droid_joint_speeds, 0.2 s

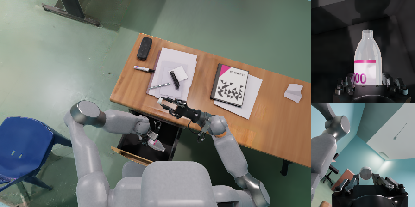R joints -58 50 14 108 14 31 -35, 434 -13 226, 33 92 22, 65 -39 65, 29. L joints -20 -71 106 -91 -32 19 27, 322 37 -225, -12 -18 -98, -83 55 0, 61. Camera 73 16 1233, 33 0 -95, 2 -100 1

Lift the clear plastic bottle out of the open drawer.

[-0.04, -0.05, 0.12, 0.11, -0.44, 0.04, 0.12, 1.00, -0.12, 0.05, -0.02, -0.14, -0.03, 0.05, 0.04, 0.77]
